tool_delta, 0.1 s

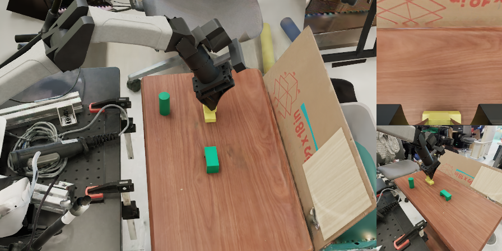R 60 971 959, 50 87 4, 8 0 -100, 26. Camera 1009, 0 74 67, 100 0 0

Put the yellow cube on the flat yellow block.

R500502500500500500474
